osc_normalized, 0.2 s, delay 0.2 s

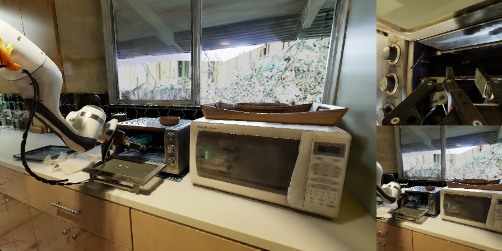R 727 55 146, 73 -46 -50, 53 85 -1, 34. Camera 128 -546 411, 86 48 -18, 49 -87 0

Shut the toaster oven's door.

[-0.155, 0.019, 0.002, 0.000, 0.005, -0.005, 1.00]
